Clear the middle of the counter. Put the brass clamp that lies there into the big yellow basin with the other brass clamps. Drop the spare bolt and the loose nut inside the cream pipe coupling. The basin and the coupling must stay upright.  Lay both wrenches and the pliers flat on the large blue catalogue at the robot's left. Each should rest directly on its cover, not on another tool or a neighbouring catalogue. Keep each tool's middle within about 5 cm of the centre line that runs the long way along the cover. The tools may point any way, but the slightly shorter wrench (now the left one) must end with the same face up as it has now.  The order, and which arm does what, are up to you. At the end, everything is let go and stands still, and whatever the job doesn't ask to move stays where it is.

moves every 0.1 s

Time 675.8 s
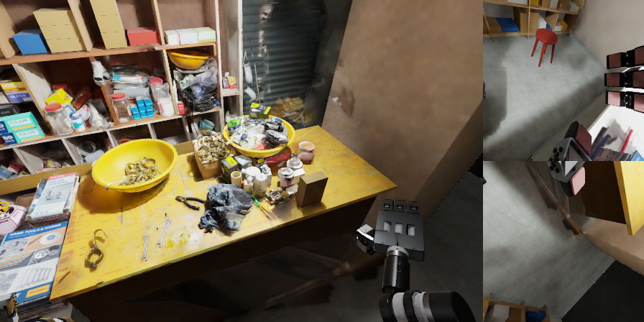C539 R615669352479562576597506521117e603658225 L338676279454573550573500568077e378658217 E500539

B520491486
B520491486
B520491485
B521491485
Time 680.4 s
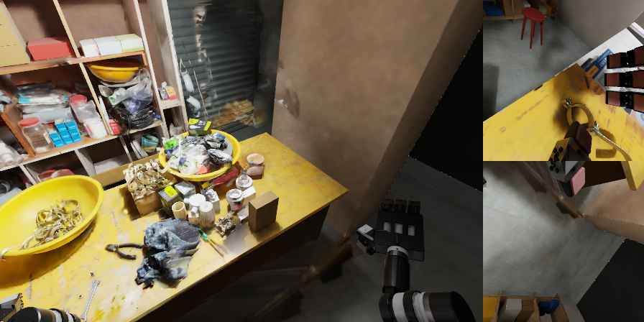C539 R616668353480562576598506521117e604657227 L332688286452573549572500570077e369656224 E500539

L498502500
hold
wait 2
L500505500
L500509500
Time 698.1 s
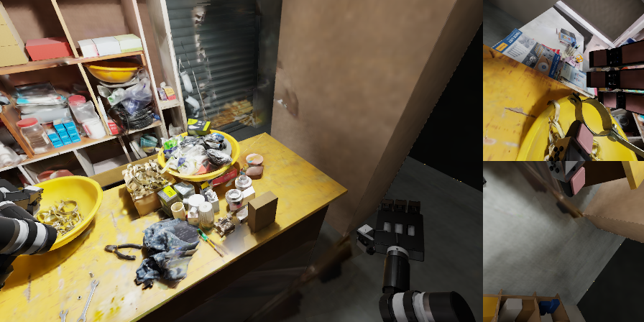C539 R616668353480562576598506521117e604657227 L317642360475567570597515521043e342637267 E500539

L503508553498520506500e479486503
L504515552497521505500e478485502
L504522547496521503500e477484500
L502529541495520500500e477483499
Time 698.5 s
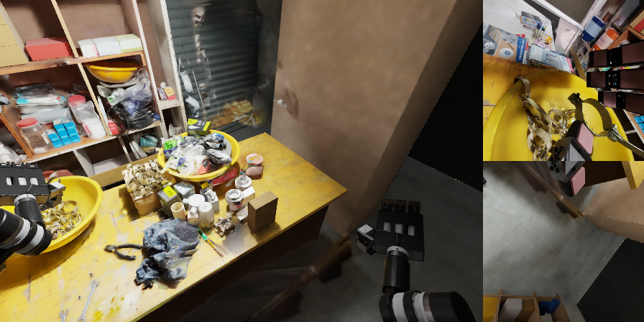C539 R616668353480562576598506521117e604657227 L320650383496570571597519487043e332631267 E500539

L500533533494519498500e477482498
L497537525494517496500e478482497
L495538517494515494500e479483496
L492536509493513493500e481483494
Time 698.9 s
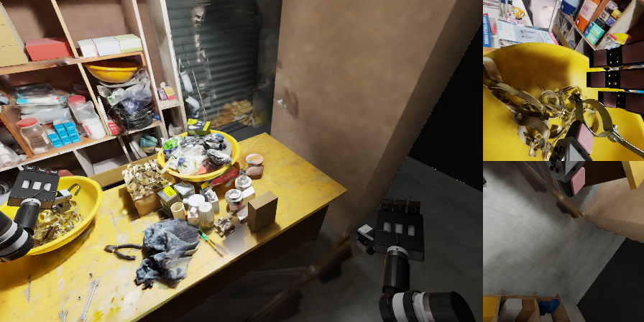C539 R616668353480562576598506521117e604657227 L319667393520575563591509460043e323623266 E500539

L489534503493511492500e482484494
L489530498495509491500e484485493
L489524495495507491500e486487493
L489519493496506492500e489490494
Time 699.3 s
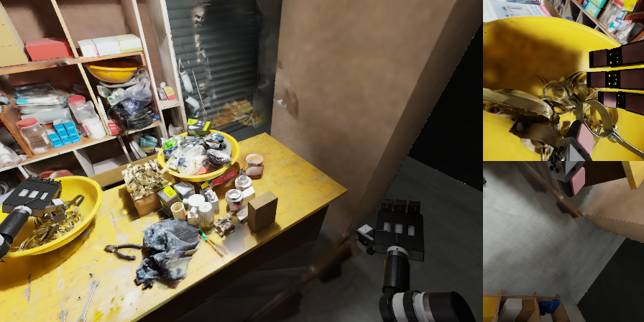C539 R616668353480562576598506521117e604657227 L316679392540575553585492448043e317617263 E500539

L490514493497504493500e491492494
L492510494497502496500e494494497
L496505497e497497499
L498502499e499499499
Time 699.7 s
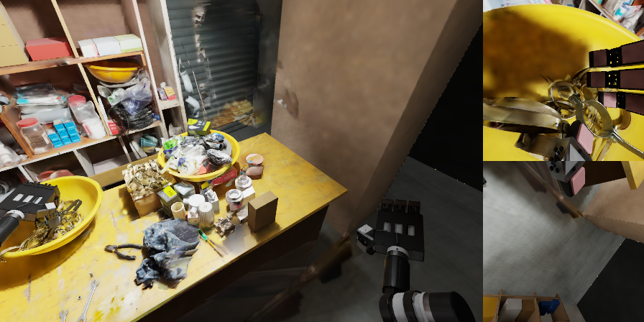C539 R616668353480562576598506521117e604657227 L313683390545574549583486446043e314615261 E500539

hold
hold
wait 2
L500500500500500499531
L500500500500500499531
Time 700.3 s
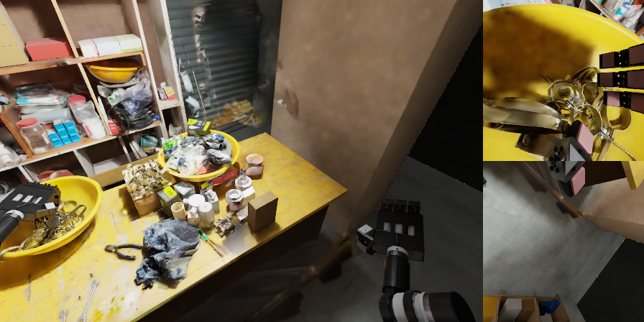C539 R616668353480562576598506521117e604657227 L313683390546574549583485446069e314615261 E500539

L500500500500500500509
hold
hold
hold
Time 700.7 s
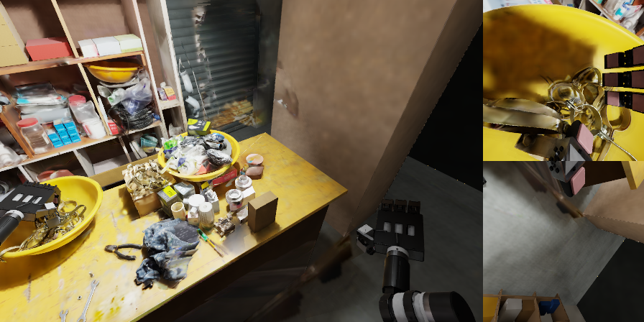C539 R616668353480562576598506521117e604657227 L313683390546574549583485446073e314614261 E500539

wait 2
L500495500
L500489500
L500486501
L500486501e498501495
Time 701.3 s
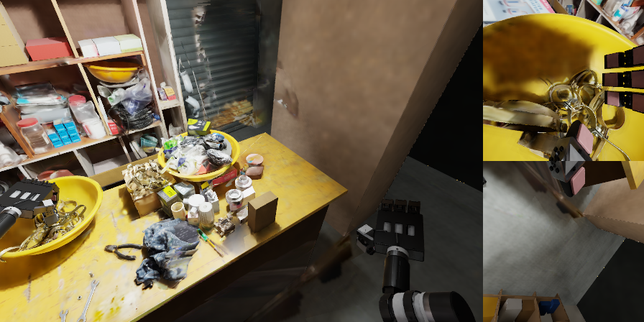C539 R616668353480562576598506521117e604657227 L313678390545574549583486445073e313612261 E500539

L499491500e501506494
hold
hold
hold
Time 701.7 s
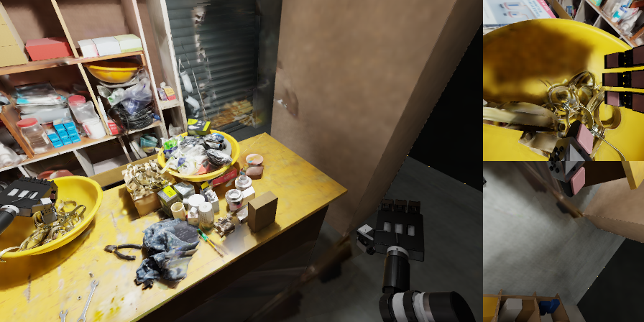C539 R616668353480562576598506521117e604657227 L313677390546574549583485446073e313614260 E500539

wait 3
L500499501e501501501
L501498504501499501500e503503504
L502497508501496502500e507505508
L503495511501494503500e510507512
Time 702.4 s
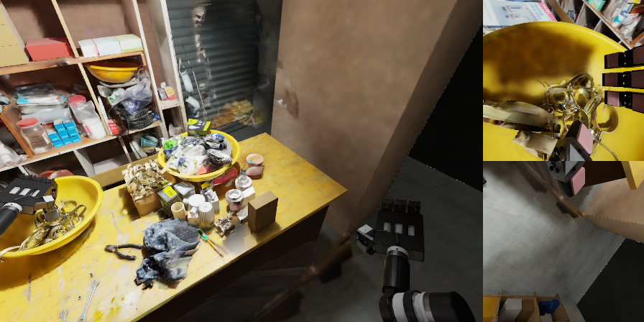C539 R616668353480562576598506521117e604657227 L313676393542575552585488449073e315615262 E500539

L504492513503493503500e513509514
L505489514503492504500e516511515
L506486514504490504500e520512518
L507484513506488503500e523514519
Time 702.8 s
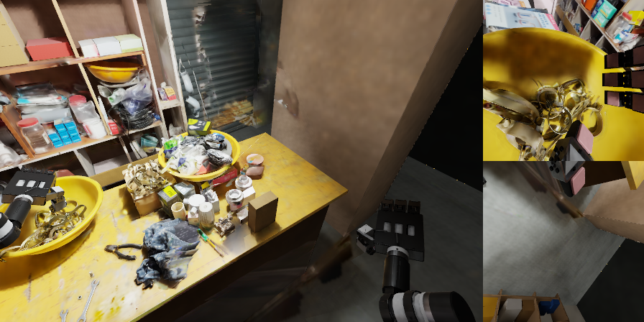C539 R616668353480562576598506521117e604657227 L314670399528573562593496462073e323620270 E500539

L508482509506486502500e527515520
L510480506506484501500e530515520
L511479501508483500500e533516520
L513479495509482499500e535516518
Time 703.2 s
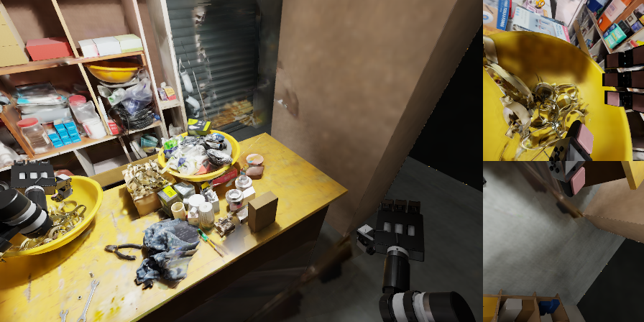C539 R616668353480562576598506521117e604657227 L317660400509565575599501488073e336626278 E500539

L514481488508480498500e538515517
L516484482509479496500e540515515
L517488474509478494500e541514512
L520492469508478493500e541513510
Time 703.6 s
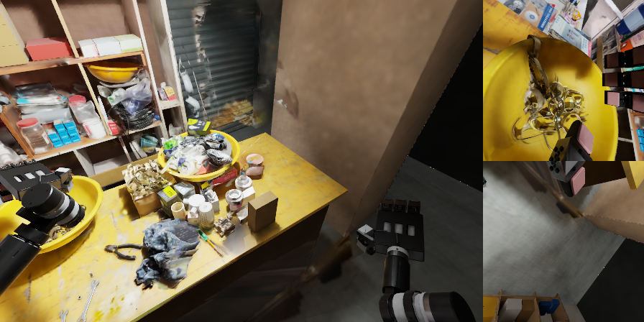C539 R616668353480562576598506521117e604657227 L324653390485554583597494522073e353632285 E500539

L520496465508478493500e541512508
L523501461507479492500e540511505
L525505458506479491500e538509503
L526507458506480491500e537507502
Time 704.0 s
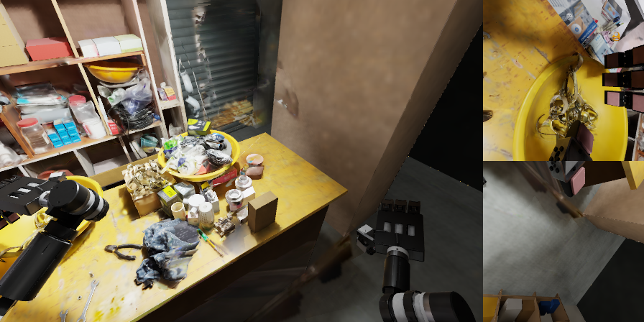C539 R616668353480562576598506521117e604657227 L333652373463547580583479551073e370636288 E500539

L527509459505481492500e535506500
L527510461504482492500e532505500
L526510465503485492500e527504499
L524510469502487493500e523503498
